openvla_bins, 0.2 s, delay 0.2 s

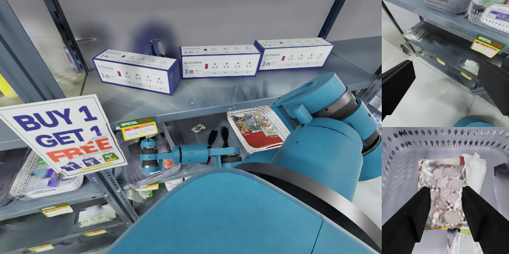R -234 89 902, -31 10 95, 89 -32 33, 34. L -562 429 498, -58 6 81, 66 -54 52, 72. Base. Head -49 46. Camera 772, 0 -69 -72

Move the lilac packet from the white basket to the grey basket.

123 134 133 123 129 124 50 128 128 128 128 128 128 255 128 128 128 128 128
